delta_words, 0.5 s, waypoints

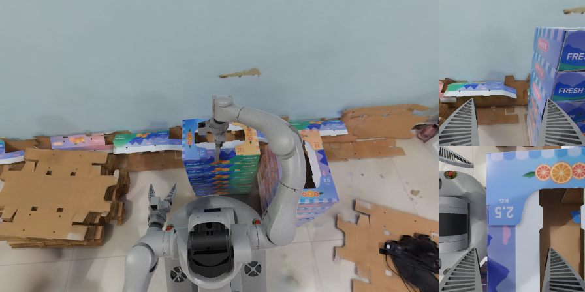R -32 1094 617, -9 99 -8, -6 7 100, 119. L -311 1210 465, -4 36 93, 100 0 4, 118. Camera 1746, -1 86 50, 100 1 0

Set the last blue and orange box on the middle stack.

R right 3 up 48 away 5 tipaway 5 cw 7 tipleft 4 open 1 L right 0 open 2
